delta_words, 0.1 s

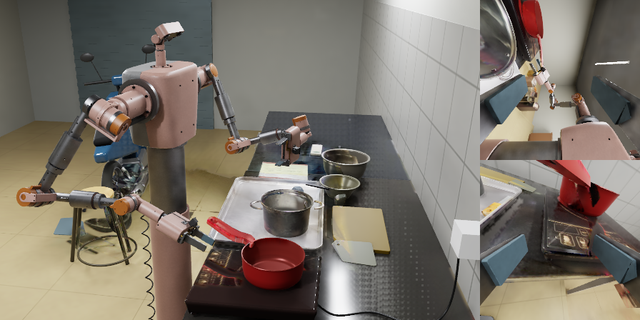R -110 792 1370, 86 36 -35, -25 -29 -92, 78. L 152 612 1746, -47 -1 -88, 1 -100 1, 78. Camera 874, 0 34 94, 100 0 0

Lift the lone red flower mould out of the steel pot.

R close 1 L right 34 up 26 away 16 tipnear 8 ccw 5 tipleft 11 open 1
